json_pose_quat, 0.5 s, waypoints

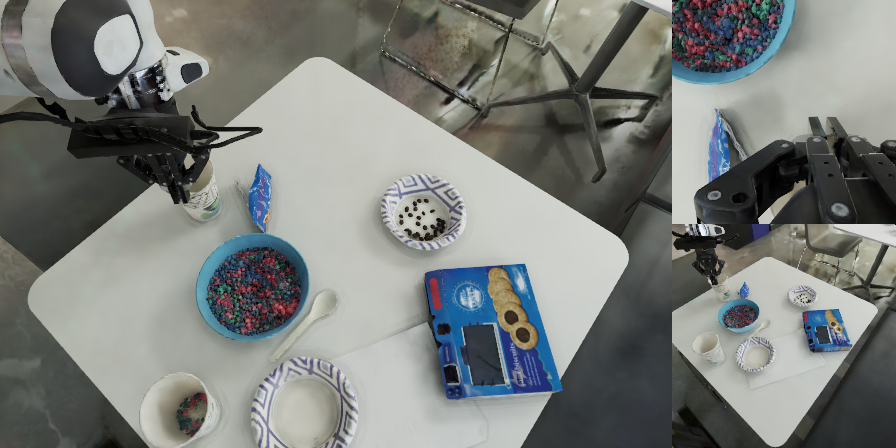R 587 207 135, -20 -21 -96, -68 73 -2, 10. Camera 481 -197 702, 35 30 -89, 65 -76 0
{"arm": {"position": [0.587, 0.207, 0.135], "rotation": [0.134, 0.362, -0.921, 0.062], "gripper": 0.010}}

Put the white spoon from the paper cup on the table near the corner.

{"arm": {"position": [0.557, 0.179, 0.271], "rotation": [0.136, 0.363, -0.920, 0.059], "gripper": 0.000}}
